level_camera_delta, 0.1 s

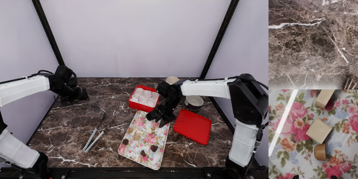R 137 597 412, -35 92 -19, -42 3 91, 36. L -312 535 518, 19 90 39, 96 -26 13, 95. Camera 658, 0 65 76, 100 0 0

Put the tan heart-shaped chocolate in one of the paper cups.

R486516500502504501501 L500500500
